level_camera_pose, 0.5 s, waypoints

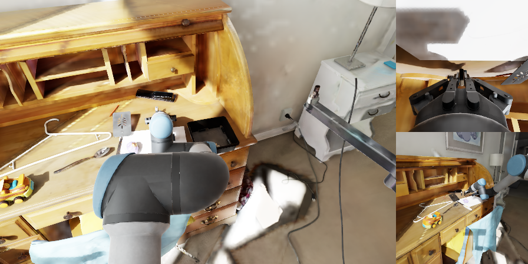R -155 720 829, -15 57 81, -98 0 -18, 12. Camera 759, 1 70 72, 100 -1 0
R461680457485557581402500482012

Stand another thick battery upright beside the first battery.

R461682457486557581402500482000
